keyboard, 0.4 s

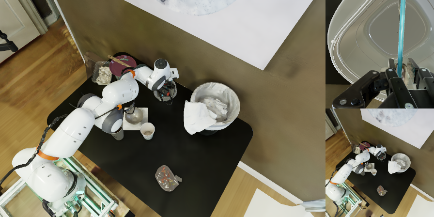R 59 1224 819, 14 97 21, -83 0 56, 25. Camera 1291, 2 88 47, 100 -2 0

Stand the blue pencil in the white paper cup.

> s1
